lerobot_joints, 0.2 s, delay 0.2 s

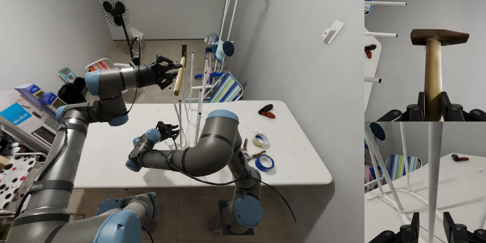R joints -22 -121 -94 -108 35 148, 507 5 150, 59 -74 -32, -79 -62 0, 36. L joints -80 -72 -108 -25 16 -71, 432 -12 648, 44 -89 -10, 12 -5 99, 24. Camera -93 -22 970, 63 0 -78, -1 -100 -1
{"right_j1.pos": -21.9, "right_j2.pos": -120.9, "right_j3.pos": -93.9, "right_j4.pos": -108.3, "right_j5.pos": 34.6, "right_j6.pos": 148.4, "right_grip.pos": 41, "left_j1.pos": -79.7, "left_j2.pos": -71.8, "left_j3.pos": -107.7, "left_j4.pos": -25.3, "left_j5.pos": 15.6, "left_j6.pos": -71.3, "left_grip.pos": 28}

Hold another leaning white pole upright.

{"right_j1.pos": -23.9, "right_j2.pos": -119.7, "right_j3.pos": -96.0, "right_j4.pos": -105.6, "right_j5.pos": 33.0, "right_j6.pos": 146.2, "right_grip.pos": 28, "left_j1.pos": -79.7, "left_j2.pos": -71.9, "left_j3.pos": -107.7, "left_j4.pos": -25.3, "left_j5.pos": 15.6, "left_j6.pos": -71.3, "left_grip.pos": 0}
